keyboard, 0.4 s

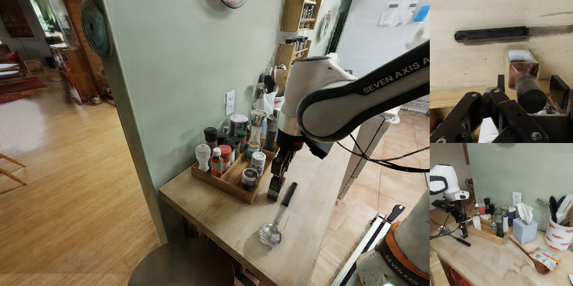R 214 414 431, 0 100 0, -65 0 -76, 57. Camera 533, 0 57 82, 100 0 0

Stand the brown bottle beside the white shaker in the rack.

> a1 f1 x4
